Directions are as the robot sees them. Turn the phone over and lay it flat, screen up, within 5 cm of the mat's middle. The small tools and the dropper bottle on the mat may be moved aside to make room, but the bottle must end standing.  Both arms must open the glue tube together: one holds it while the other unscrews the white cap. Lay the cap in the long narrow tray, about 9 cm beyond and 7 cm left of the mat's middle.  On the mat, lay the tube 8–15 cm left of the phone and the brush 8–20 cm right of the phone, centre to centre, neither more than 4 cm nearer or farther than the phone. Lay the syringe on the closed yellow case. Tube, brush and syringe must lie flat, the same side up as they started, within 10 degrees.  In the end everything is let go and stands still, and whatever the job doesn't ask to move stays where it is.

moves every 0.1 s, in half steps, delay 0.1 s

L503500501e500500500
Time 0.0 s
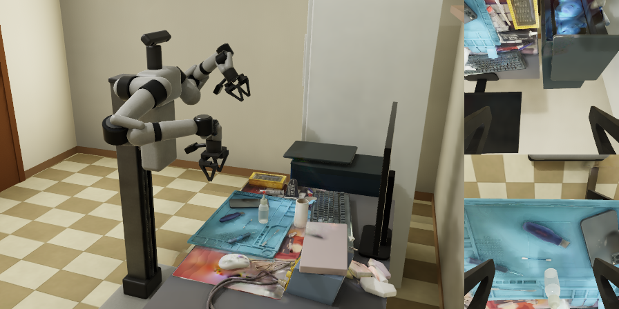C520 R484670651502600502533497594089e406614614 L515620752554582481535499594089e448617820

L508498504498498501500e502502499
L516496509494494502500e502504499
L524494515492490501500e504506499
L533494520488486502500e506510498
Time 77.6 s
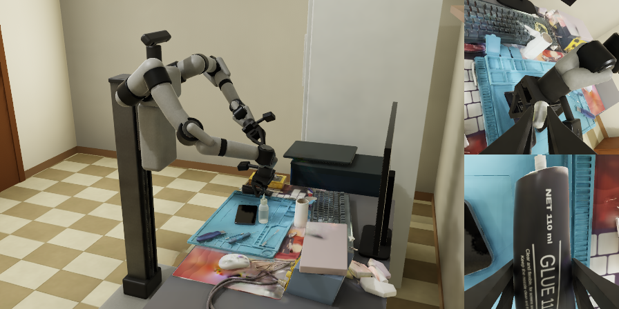C520 R527703685484596523538484591048e462626648 L531660707539540417449435444012e476595812

R504504501 L506494500
R502508499 L506492498
R504508501500500500490 L494506500
R504508501 L494506500
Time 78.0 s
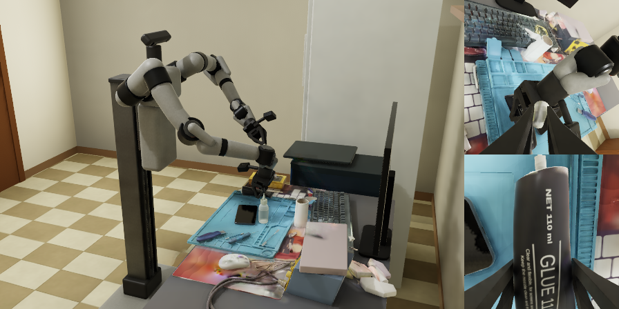C520 R527704684484596521536486592048e463626649 L532659707539540417448435444012e477594811

R503508503
R501508504
R501510504500500500490
R501510502
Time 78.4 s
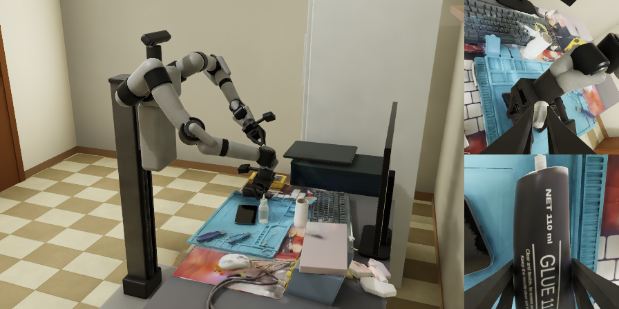C520 R527706684484597520536487592048e464626650 L532659707539540417448435444012e477593811

R503508503 Le502488495
R503506503 Le502486495
R501504502 L504494499
R501500504 L504494499
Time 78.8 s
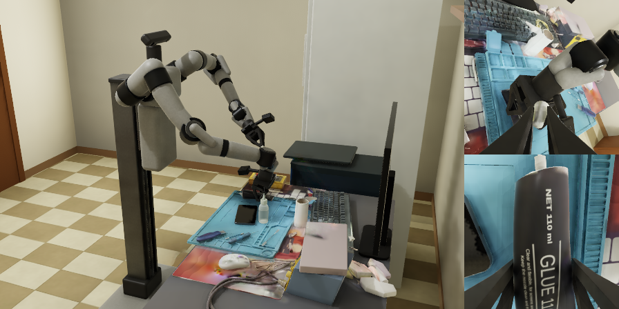C520 R527708684484597520536487593048e464627651 L532659707539540417448435444012e477592810

L496502501
L496504501
hold
hold
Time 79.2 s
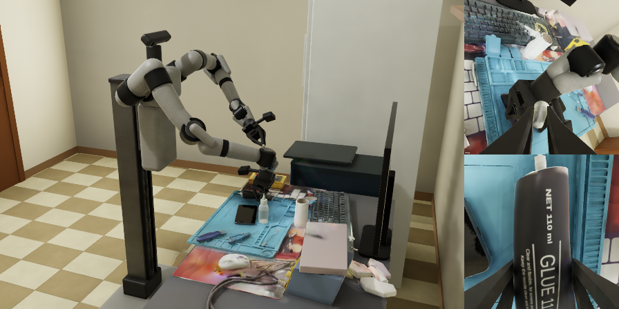C520 R528707684484597520536486592048e464627652 L532659707539540417448435444012e477592810

hold
hold
hold
hold
R500502500500500500514
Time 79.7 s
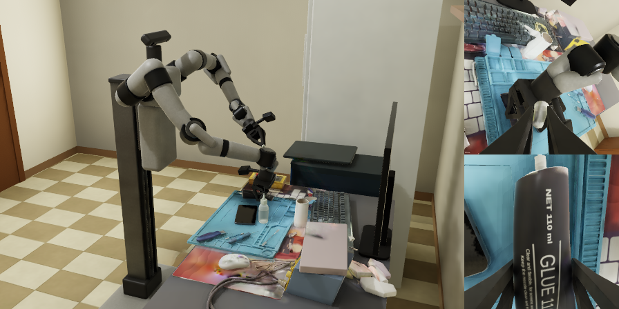C520 R528707685484596521536486592048e464627652 L532659707539540417448435444012e477592810

R500502500500500500512
R498500501500500500511
hold
hold
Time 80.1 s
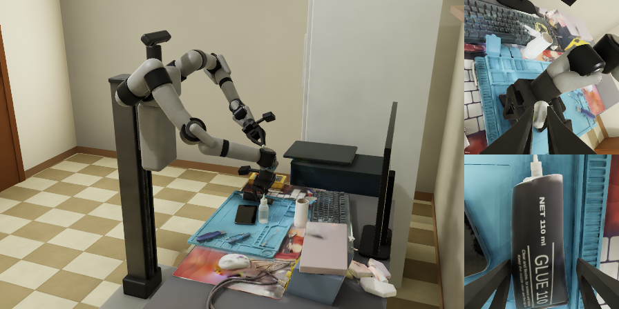C520 R528707685484596521536486592058e464627651 L532659707539540417448435444012e477592810

R497502497
hold
R492472495
R488442491
R481426471494500496500
R478422451490502491500
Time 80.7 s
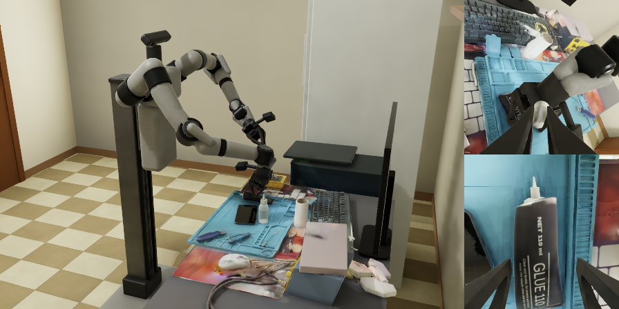C520 R524699685484596522536485592058e459624643 L532659707539540417448435444012e477592810

R455430435488504490500
R444436427486504490500
R440434422486504490500e427420420
R443430425488504490500e427412433
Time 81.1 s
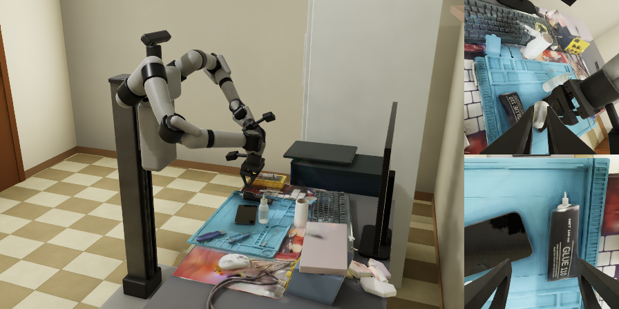C520 R514686674490598515537489592058e446614628 L532659707539540417448435444012e477592810

R446426426490504489500
R445426429490506489500
R441430430488506490500
R441430432488504490500
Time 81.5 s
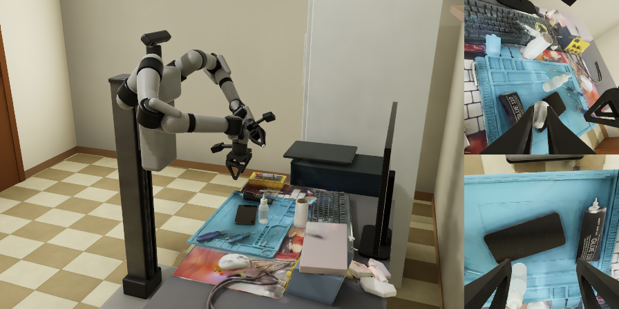C520 R502672661498600509539493592058e430597618 L532659707539540417448435444012e477592810

R442428434490504489500
R440428434490504489500
R440430434490504489500
R440428432488504490500
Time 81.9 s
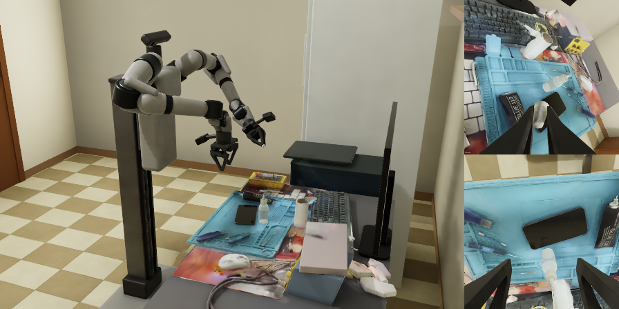C520 R490658649506600503541495591058e413581616 L532659707539540417448435444012e477592810

R440428432488504490500
R441426432487504488500
R442428434487504488500
R441428436488504490500
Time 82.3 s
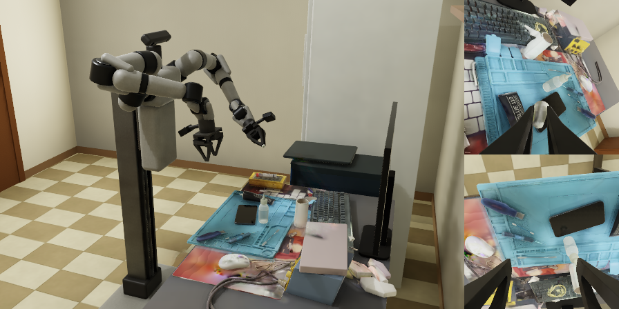C520 R478645636513599496543498590058e396566621 L532659707539540417448435444012e477592810

R464454460494502494500
R488482485
hold
hold
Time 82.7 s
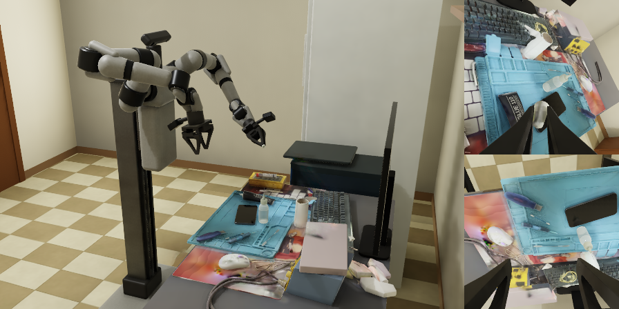C520 R473639631516598492544500590058e388560626 L532659707539540417448435444012e477592810

hold
L501500497501502497490e502502499
L507502491500506494490e507510495
L514504480500512487490e514520491
L519510470500518481490e520530484
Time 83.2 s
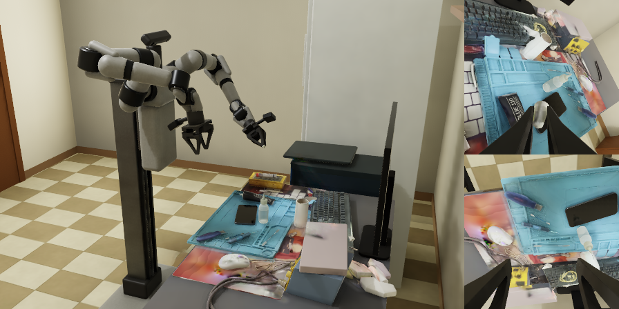C520 R474639631516598492544500590058e388560626 L533660706538538416444437446012e479594809

L523510458499522475490e526540478
L524514449501526472490e530548472
L525518440502530470490e534552464
L526526436503532467490e535558456
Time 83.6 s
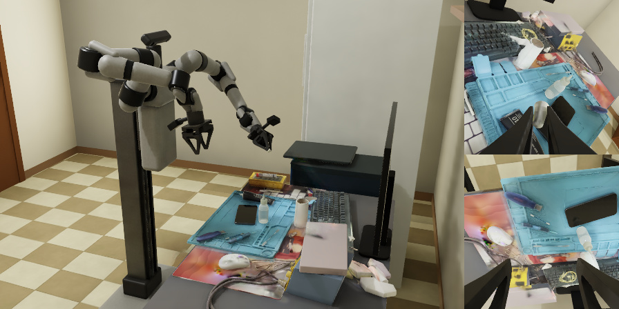C520 R473639631516598492544500590058e388560626 L539663697530531410423451458012e484603803

L526534431507534468490e536560447
L526534425507534468490e535560438
L523544422510532469490e533560431
L518550421513532472490e531558425
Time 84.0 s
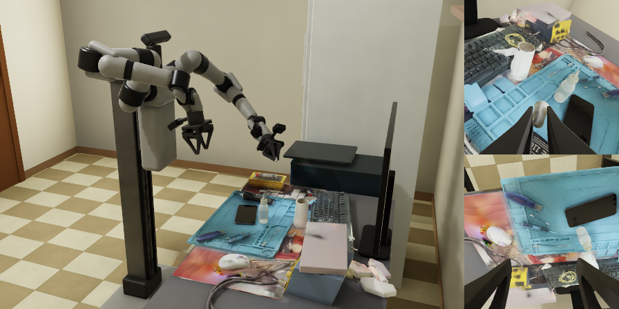C520 R473639631516598492544500590058e388560626 L545671684516532407406475476012e491614792

L518550421514530474490e527554420
L515556424515528477490e521548416
L508564429519526482490e518542413
L503562433521524486490e514536414
